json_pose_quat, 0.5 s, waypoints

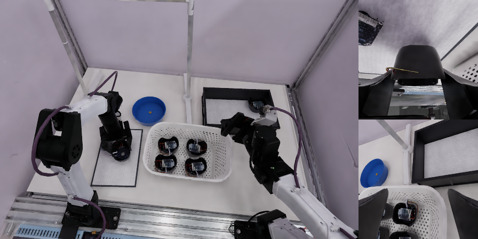R 327 -180 210, 95 20 -24, 9 -90 -42, 86. L 256 255 54, -13 -11 -98, 40 -91 5, 67. Camera -128 1 874, 56 3 -83, 9 -100 3
{"right": {"position": [0.327, -0.180, 0.210], "rotation": [0.201, -0.782, 0.094, -0.583], "gripper": 0.086}, "left": {"position": [0.256, 0.255, 0.054], "rotation": [0.043, 0.975, 0.202, -0.077], "gripper": 0.067}}

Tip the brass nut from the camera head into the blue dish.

{"right": {"position": [0.327, -0.180, 0.211], "rotation": [0.201, -0.781, 0.094, -0.583]}, "left": {"position": [0.219, 0.255, 0.066], "rotation": [0.026, 0.968, 0.199, -0.150], "gripper": 0.055}}
